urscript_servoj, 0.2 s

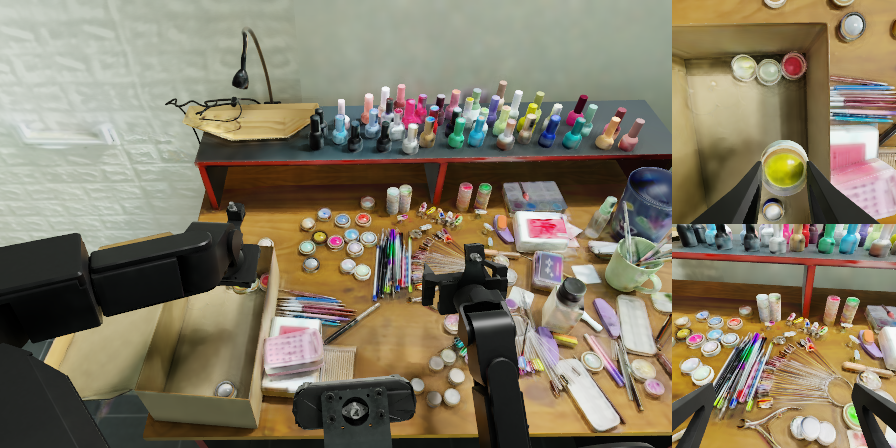R joints -4 6 -1 -121 -5 -1 53, 446 -227 158, 95 1 -32, 1 -100 1, 99. L joints 87 -40 -99 110 102 60 -55, 460 165 156, 26 -6 -96, -18 -98 2, 31. Camera -42 19 855, 66 -4 -75, -9 -100 -2
servoj([-0.0635, 0.0978, -0.0209, -2.1075, -0.0915, -0.0111, 0.9260]) # right
rq_move(2) # right
servoj([1.5174, -0.6899, -1.7199, 1.9211, 1.7722, 1.0447, -0.9569]) # left
rq_move(175) # left

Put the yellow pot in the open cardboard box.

rq_move(4) # right
servoj([1.4778, -0.7604, -1.7411, 1.9975, 1.7627, 1.0585, -0.9190]) # left
rq_move(255) # left
